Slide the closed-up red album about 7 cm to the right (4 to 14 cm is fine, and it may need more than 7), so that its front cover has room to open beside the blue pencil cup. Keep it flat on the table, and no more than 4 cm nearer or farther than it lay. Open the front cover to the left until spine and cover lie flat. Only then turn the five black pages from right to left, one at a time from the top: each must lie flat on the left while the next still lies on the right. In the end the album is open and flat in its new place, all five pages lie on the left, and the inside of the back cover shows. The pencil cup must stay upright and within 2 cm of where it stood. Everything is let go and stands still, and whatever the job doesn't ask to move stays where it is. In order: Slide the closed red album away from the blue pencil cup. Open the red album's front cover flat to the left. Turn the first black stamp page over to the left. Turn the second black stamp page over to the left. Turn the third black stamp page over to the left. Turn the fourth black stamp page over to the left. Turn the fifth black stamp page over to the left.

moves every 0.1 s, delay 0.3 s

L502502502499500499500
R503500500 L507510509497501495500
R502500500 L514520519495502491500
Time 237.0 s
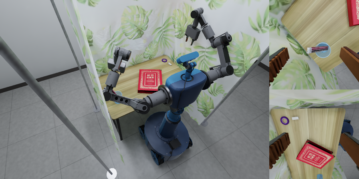C551 R641691559500600500544500410068 L465703463487595530595520477068

L522529527493502487500
L529537532491502483500
L535544535489502480500
L540551536489501478500
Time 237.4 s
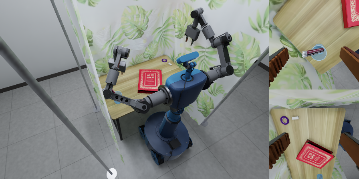C551 R641691559500600500544500410068 L470710470500597524597506475068

L544556536489499478500
L547558533489497478500
L549558528489496479500
L547556523490496481500
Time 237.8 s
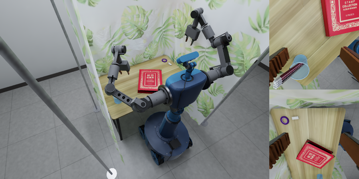C551 R641691559500600500544500410068 L486730486531595509593472476068

L543551518491495483500
L537543513493495486500
L529533508495496490500
L517520504497498494500
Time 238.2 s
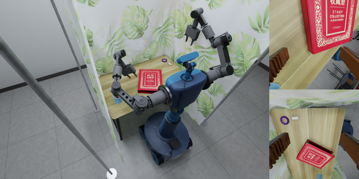C551 R641691559500600500544500410068 L505753497556583499582444488068

L507508501
L502502500
hold
hold
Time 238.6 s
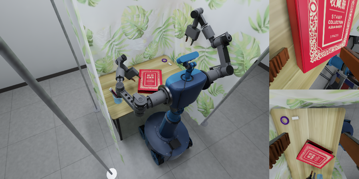C551 R641691559500600500544500410068 L513762499564577497577436494068

hold
R497505502500502500500 L501505499
R493509504499505501500 L501510499
R492511504499505501500 L501511499
R492511503499505501500 L501511500
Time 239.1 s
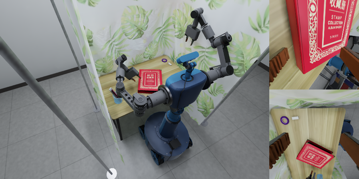C551 R641691559500600501542501409068 L513763499564577497576436494068

R492511504499505502500 L501511500
R493509503499504501500 L501509499499499500500
R494509502499504501500 L502509499
R492511503499506501500 L504510500
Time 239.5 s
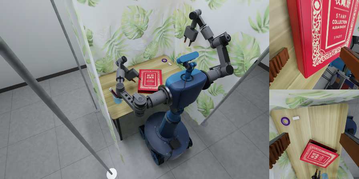C551 R637696561498600499535500406068 L514767499564576497576436494068

R492511503498506501500 L505511500
R492511503498505501500 L505511500
R492512503499505501500 L504511499
R494508502500504501500 L503508499
